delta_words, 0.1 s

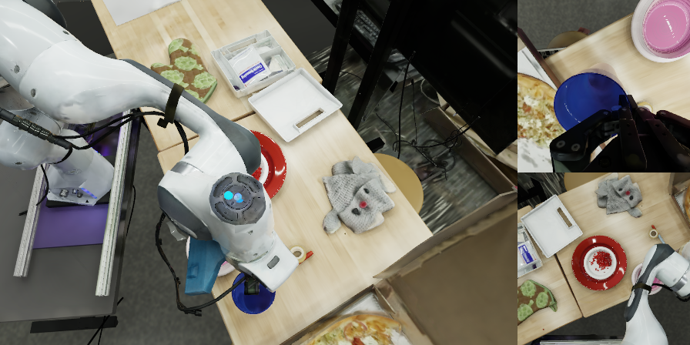R -16 735 144, 3 100 -7, -1 7 100, 5. Camera 915, -1 89 45, 100 1 0

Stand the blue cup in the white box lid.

R left 3 up 12 near 2 tipleft 2 close 5
